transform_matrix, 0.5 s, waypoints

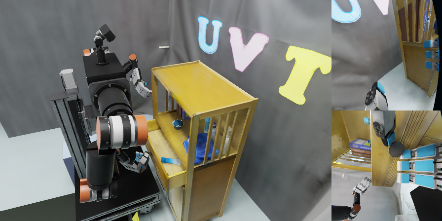R 165 -143 85, 74 62 27, 10 -49 86, 23, tips -99 -68 134, -99 -110 135, -65 -114 123, -40 -131 121. L 380 477 257, 93 0 -38, 0 -100 0, 144, tips -105 36 147, -157 205 127, -127 221 126, -95 234 127. Camera -69 -1056 1076, 31 76 -56, 93 -38 0
right matrix: -0.669 0.104 0.736 0.165 0.608 -0.493 0.622 -0.143 0.428 0.864 0.267 0.085; gripper: 0.023; thumb: -0.099 -0.068 0.134; index: -0.099 -0.110 0.135; middle: -0.065 -0.114 0.123; ring: -0.040 -0.131 0.121
left matrix: 0.379 -0.005 0.925 0.380 -0.006 -1.000 -0.003 0.477 0.925 -0.005 -0.379 0.257; gripper: 0.144; thumb: -0.105 0.036 0.147; index: -0.157 0.205 0.127; middle: -0.127 0.221 0.126; ring: -0.095 0.234 0.127

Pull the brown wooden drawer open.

right matrix: -0.668 0.102 0.737 0.134 0.609 -0.494 0.621 -0.143 0.427 0.863 0.268 0.086; index: -0.099 -0.111 0.135
left thumb: -0.105 0.035 0.147; ring: -0.095 0.235 0.127
